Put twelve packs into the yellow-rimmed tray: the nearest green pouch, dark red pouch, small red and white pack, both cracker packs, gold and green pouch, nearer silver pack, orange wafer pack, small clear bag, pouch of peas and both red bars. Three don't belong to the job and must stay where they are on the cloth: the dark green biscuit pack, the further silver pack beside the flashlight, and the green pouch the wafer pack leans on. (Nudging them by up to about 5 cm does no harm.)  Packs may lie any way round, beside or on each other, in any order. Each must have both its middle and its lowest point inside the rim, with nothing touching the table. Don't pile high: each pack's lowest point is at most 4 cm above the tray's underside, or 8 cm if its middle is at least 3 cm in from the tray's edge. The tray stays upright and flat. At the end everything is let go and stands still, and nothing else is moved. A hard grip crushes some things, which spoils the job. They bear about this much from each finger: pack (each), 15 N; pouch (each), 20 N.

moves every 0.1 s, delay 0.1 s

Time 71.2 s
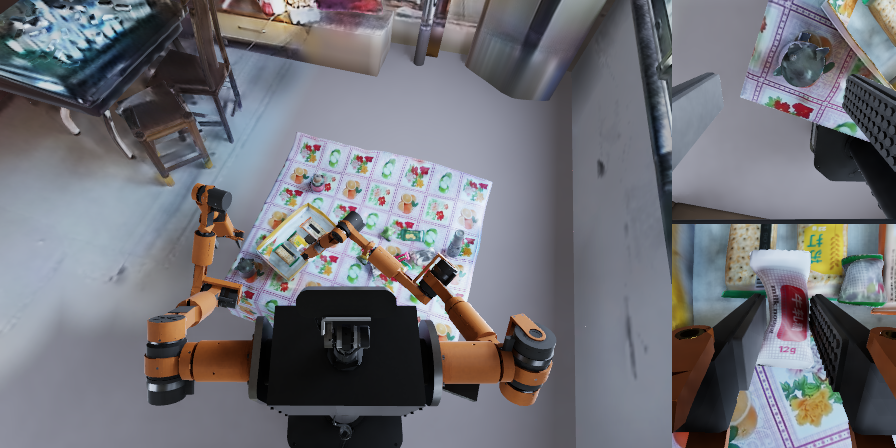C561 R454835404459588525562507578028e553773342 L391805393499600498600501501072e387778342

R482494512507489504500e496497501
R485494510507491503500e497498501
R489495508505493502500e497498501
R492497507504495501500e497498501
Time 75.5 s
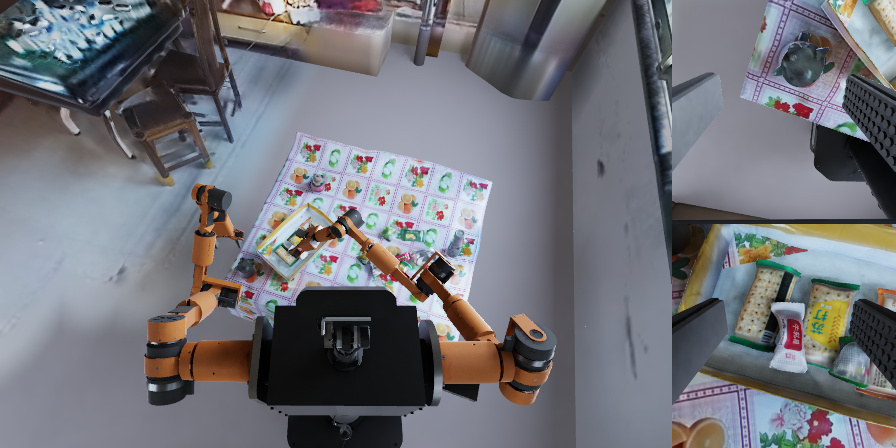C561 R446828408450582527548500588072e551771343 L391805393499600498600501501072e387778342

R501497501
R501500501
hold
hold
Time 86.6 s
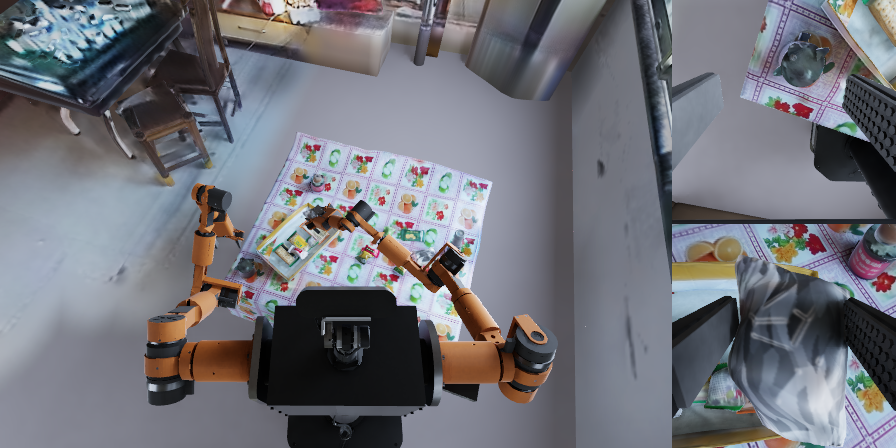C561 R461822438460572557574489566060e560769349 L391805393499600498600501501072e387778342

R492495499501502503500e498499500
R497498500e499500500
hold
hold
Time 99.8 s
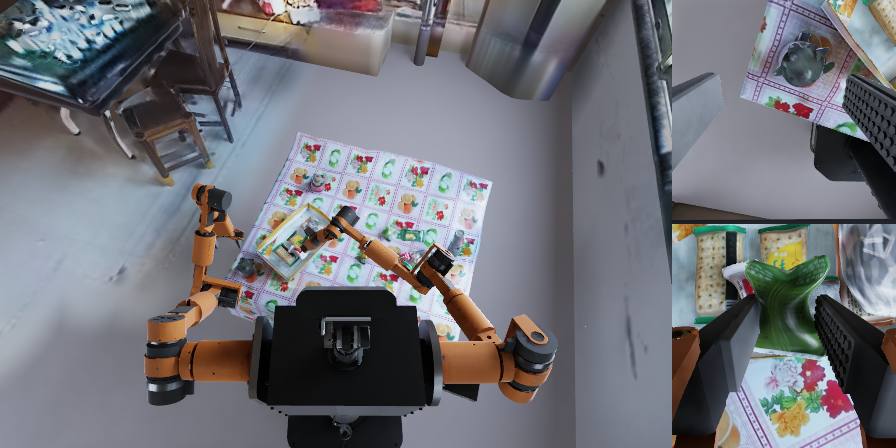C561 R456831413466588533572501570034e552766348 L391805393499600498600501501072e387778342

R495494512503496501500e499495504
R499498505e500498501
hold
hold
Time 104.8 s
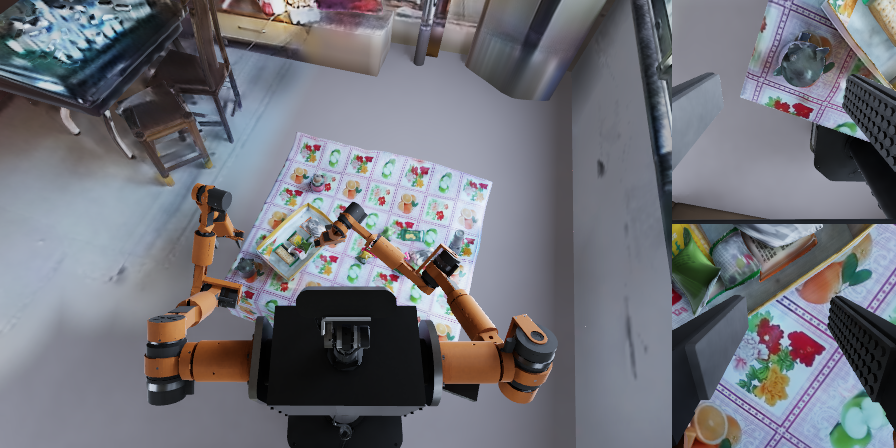C561 R481837411488595530598508516051e557769348 L391805393499600498600501501072e387778342

R539509493496525497500e512503502
R538507493497525497500e512503502
R536506493499523497500e512503502
R535505493500522497500e512503501
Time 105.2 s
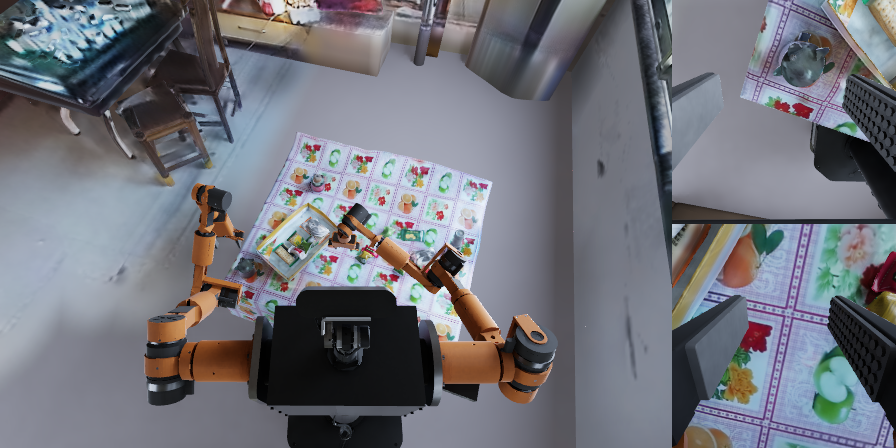C561 R498841408504596528596503474051e562770349 L391805393499600498600501501072e387778342

R533504493500521497500e510503501
R529503494500518498500e509502501
R524502495501515498500e508502501
R520502496501513498500e506501501
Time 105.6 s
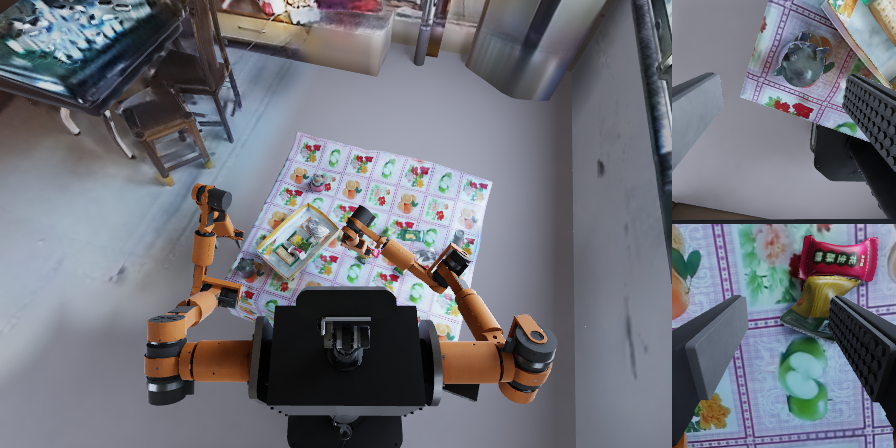C561 R509842406513596526588501452051e565771349 L391805393499600498600501501072e387778342

R515501497501509498500e504501500
R509500498501505499500e502501500
R503500499e501500500
hold
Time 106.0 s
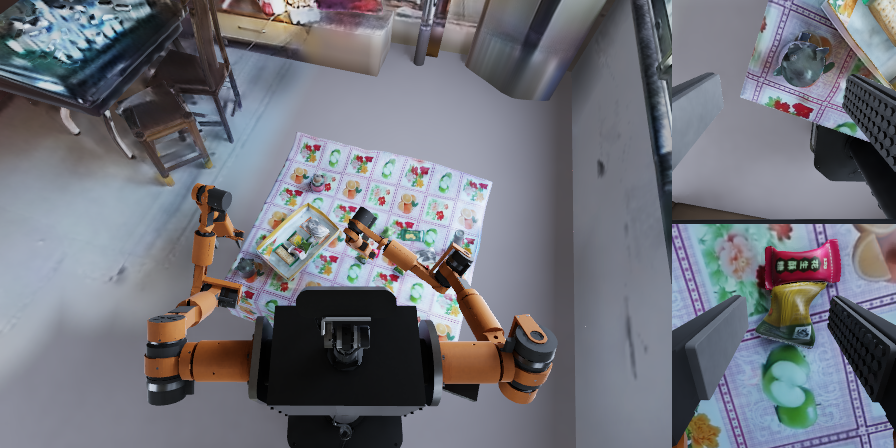C561 R513842405517595526583500444051e567771349 L391805393499600498600501501072e387778342

hold
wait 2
R501506501500504500500e495500499
R502518502500512500500e488501496
R502521502500513500500e486501495
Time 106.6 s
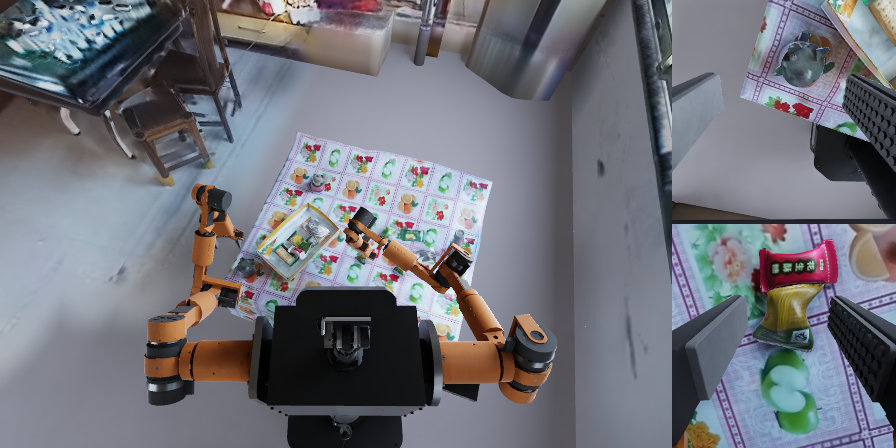C561 R514845405519595524577500437051e566771349 L391805393499600498600501501072e387778342

R500510500499506500500e492501497
R500502499
hold
hold
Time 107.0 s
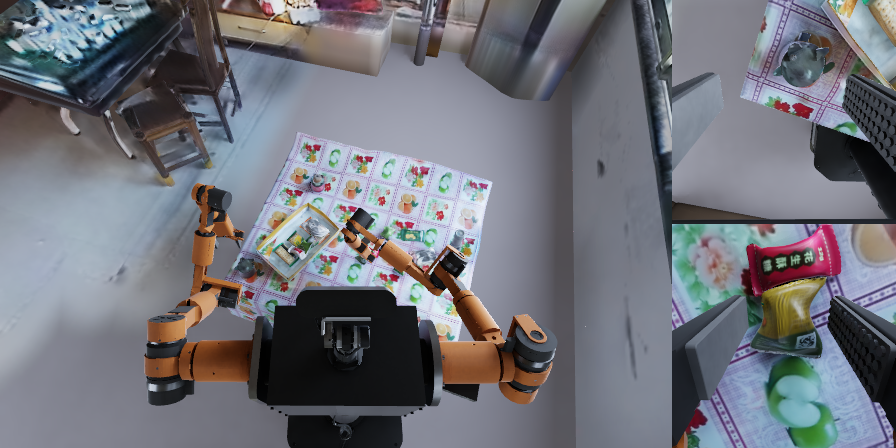C561 R514848405521595523574500433051e563772347 L391805393499600498600501501072e387778342

hold
R499506500501499499495
R499512501501499499495
R499509500500500500495
R500506500500500500495e494508489
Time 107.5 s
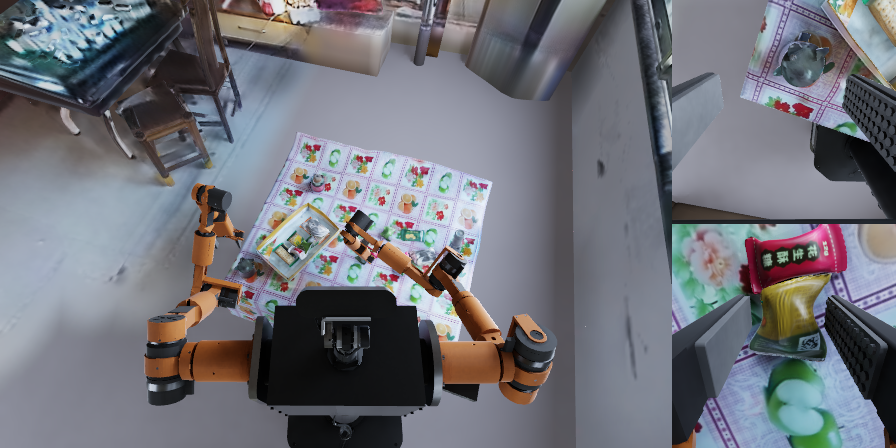C561 R514851406521595523574500433045e562773346 L391805393499600498600501501072e387778342

R500506500500500500495e493509488
R499505498500500500495
R499501500500500500495
R500500500500500500495
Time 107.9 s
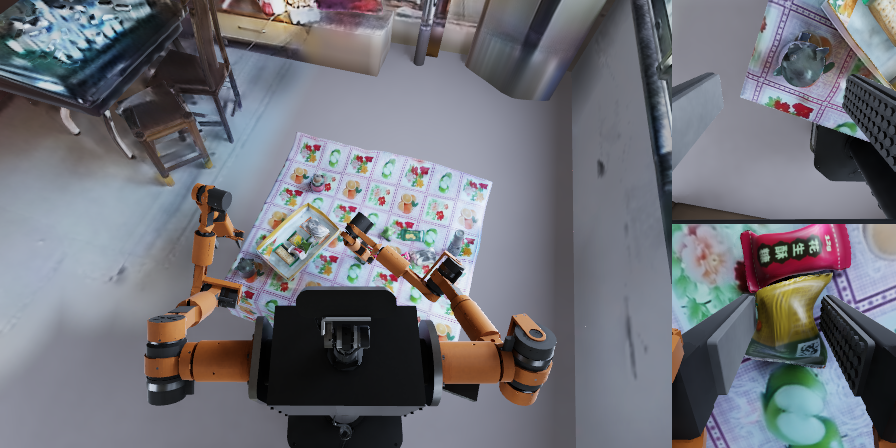C561 R514853405521595523574500433039e560774344 L391805393499600498600501501072e387778342

R500500500500500500495
R500500500500500500495
R500500500500500500495
R500500500500500500495
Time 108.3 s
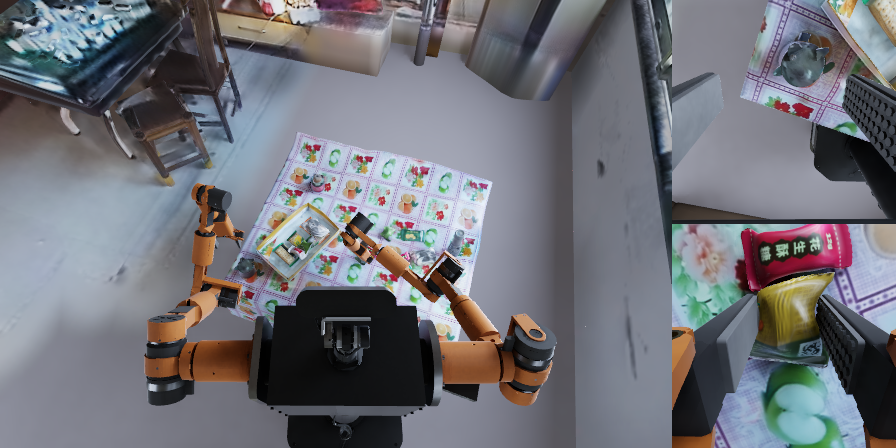C561 R513853405521595523574500433036e560774343 L391805393499600498600501501072e387778342

R500500500500500500508
hold
hold
hold
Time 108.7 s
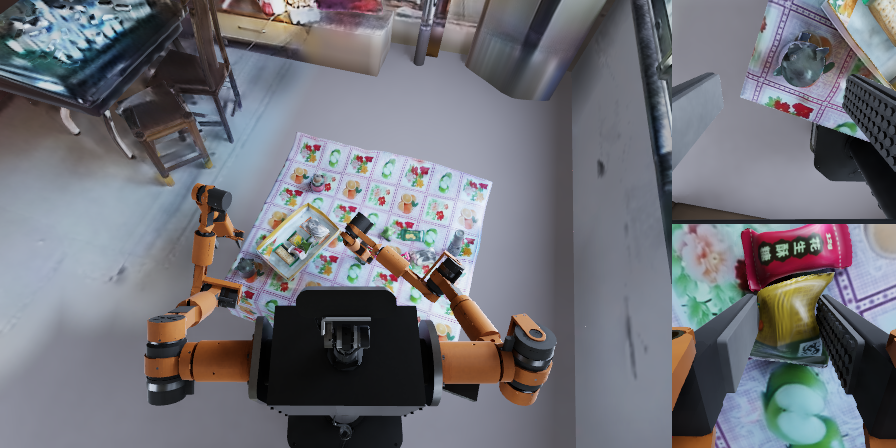C561 R513853405521595523574500433036e560774344 L391805393499600498600501501072e387778342

hold
R500495500
R500490500
R500487500
R500486500
R500486500
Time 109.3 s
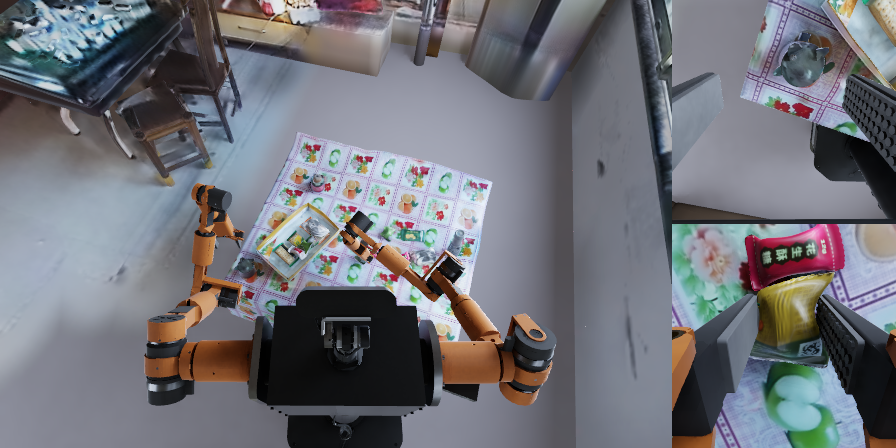C561 R513848405522595523575500433036e561773345 L391805393499600498600501501072e387778342

R500488500
R500488500
R500487500e498500499
R500486501e498500499
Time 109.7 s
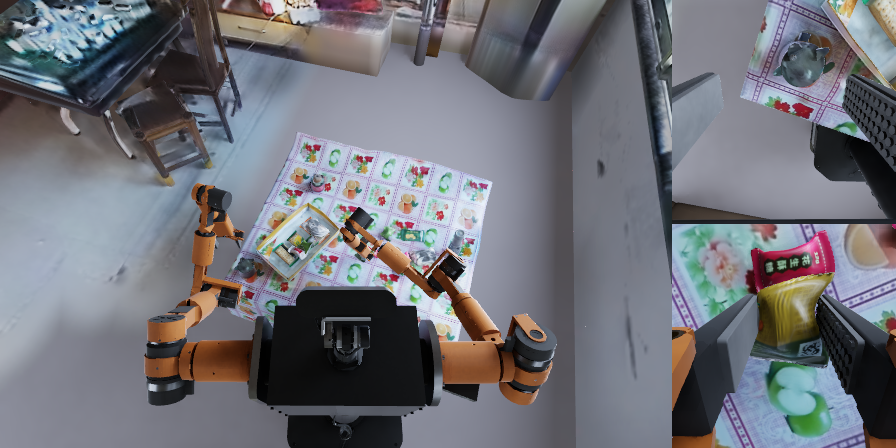C561 R513843405521595524575500433036e561773345 L391805393499600498600501501072e387778342

R500489500
R500489500
R500488500
R499493500
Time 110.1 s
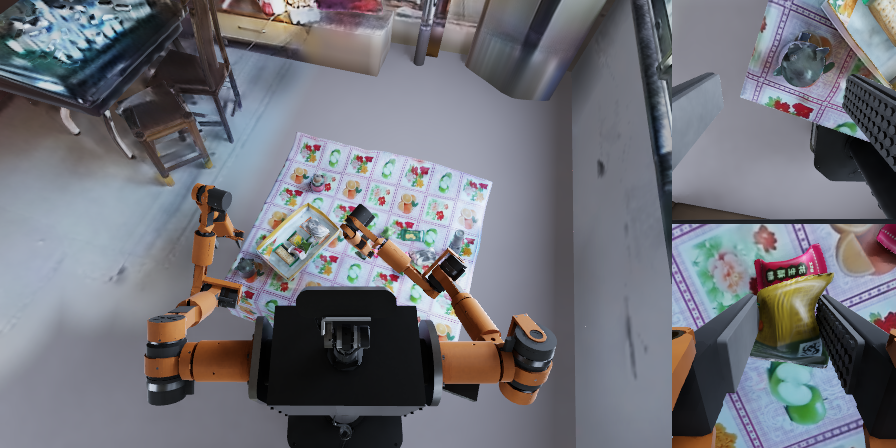C561 R514838405522595523574500433036e560772346 L391805393499600498600501501072e387778342

hold
hold
hold
R498500501500498500500e500500500
R491502501500494501500e499501499
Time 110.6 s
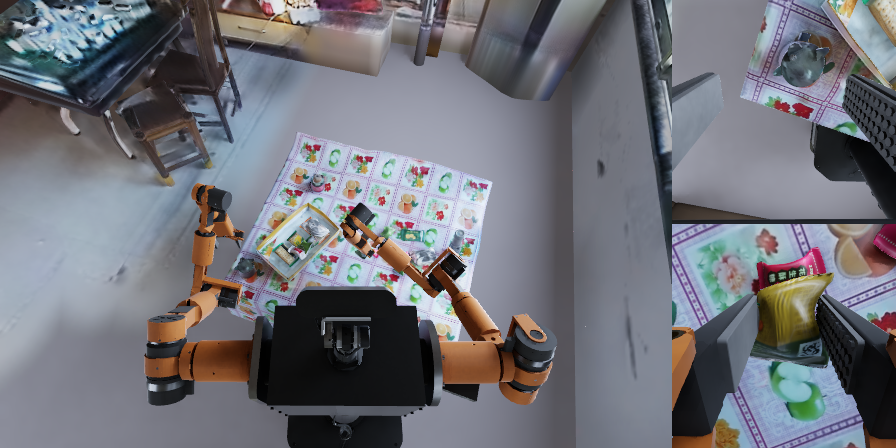C561 R513838405521595524576500435036e560772346 L391805393499600498600501501072e387778342

R482503502500489502500e498502497
R474503503501483503500e495503496
R466504503502479503500e494504494
R459504502503475503500e492503493
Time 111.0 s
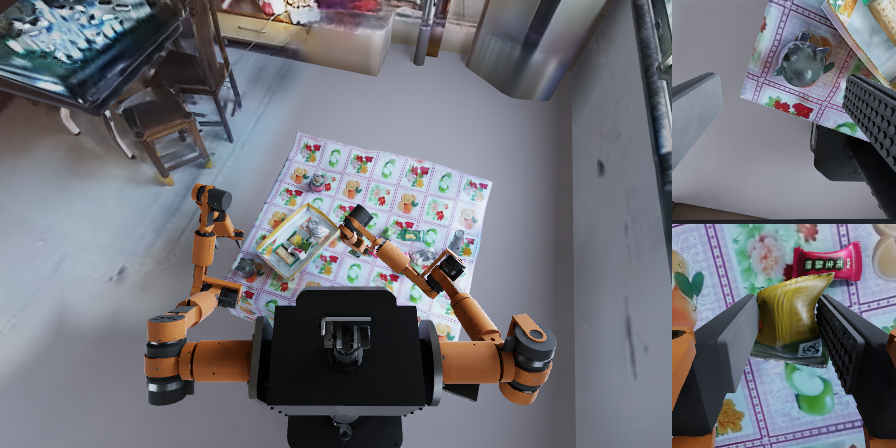C561 R503838407512595529589503454036e559773345 L391805393499600498600501501072e387778342

R452502500504472503500e491503493
R449500499505471503500e491504492
R445498498506469503500e490504491
R444496496508469503500e491504491
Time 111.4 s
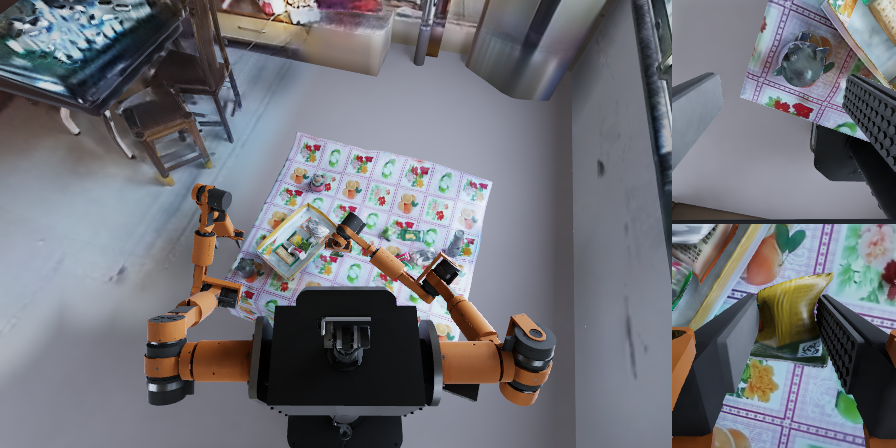C561 R479838407490592538600509504036e555774341 L391805393499600498600501501072e387778342

R444493494509469503500e491504491
R445491492510470503500e491504490
R447488490511473503500e491504491
R451487489511475502500e492503491
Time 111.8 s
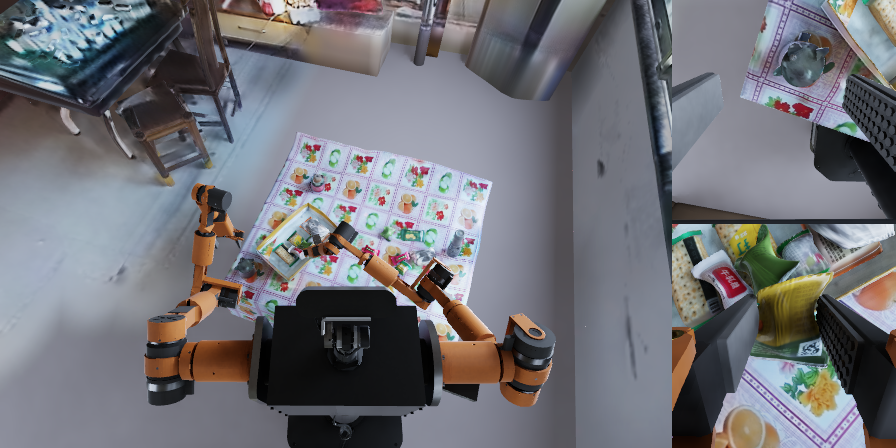C561 R458835405471586543590508543036e552776338 L391805393499600498600501501072e387778342

R456487489511477502500e492502492
R462487490510481502500e494502493
R470489491508485502500e495502494
R478491493506490501500e496501496
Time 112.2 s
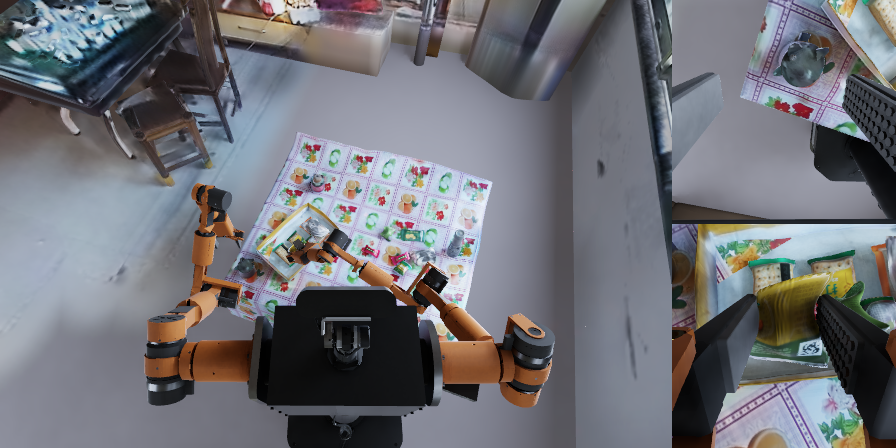C561 R442829401456578544573502569036e549777335 L391805393499600498600501501072e387778342

R488496496504495501500e498501498
R495498498e500501499
hold
hold
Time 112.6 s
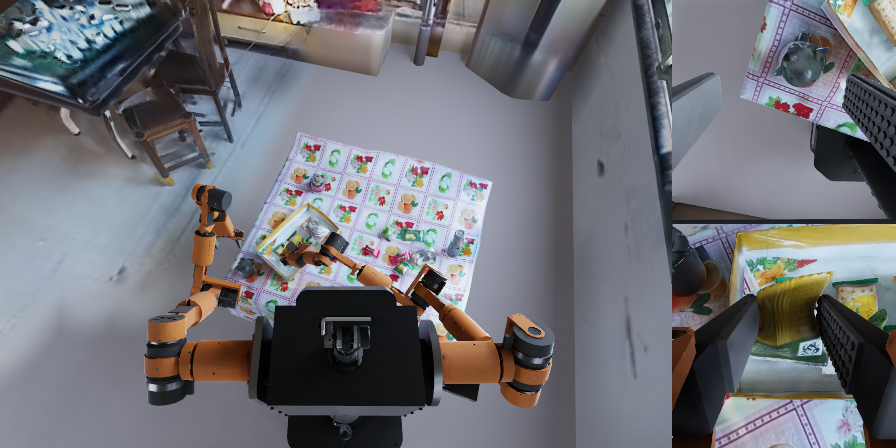C561 R438828399453576545569500572036e548777334 L391805393499600498600501501072e387778342

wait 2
R501506500
R502512500499499499500
R502515499
R501510500
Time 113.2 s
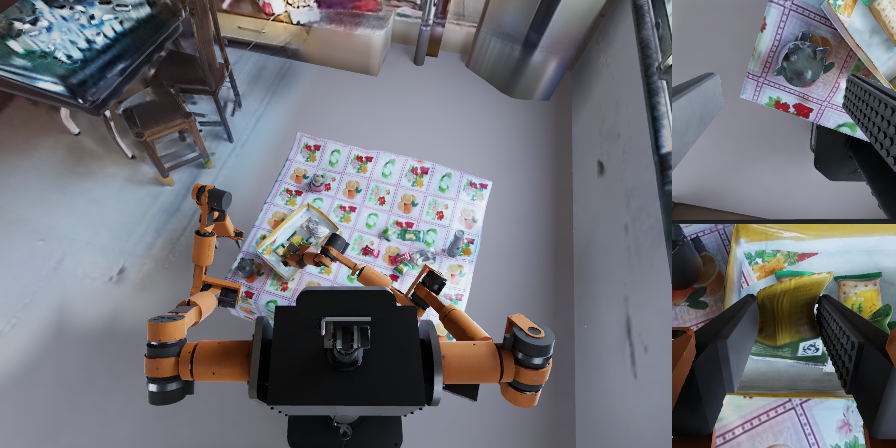C561 R439832399454577544569500573036e548778334 L391805393499600498600501501072e387778342

R500511499
R500513500
R500514500
R500510500
